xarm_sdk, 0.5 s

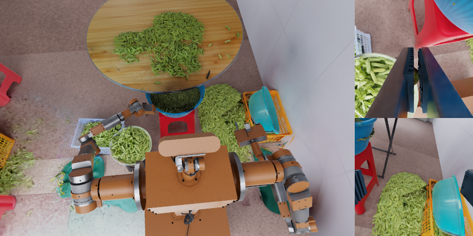R 386 -398 -53, 93 -1 -36, 9 -96 28, 88. L 567 202 -160, 27 -11 -96, -16 -99 7, 4. Camera -146 36 1105, 46 -3 -89, -9 -100 -2
right.set_servo_cartesian([386.3, -398.4, -53.2, 142.2, -63.2, 40.1])
right.set_gripper_position(850)
left.set_servo_cartesian([567.3, 201.8, -159.6, 175.8, -16.5, -7.9])
left.set_gripper_position(35)

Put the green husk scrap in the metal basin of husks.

right.set_servo_cartesian([385.3, -400.4, -55.2, 142.3, -63.2, 40.0])
left.set_servo_cartesian([481.5, 279.4, -342.9, 180.3, -10.2, -4.1])
left.set_gripper_position(0)
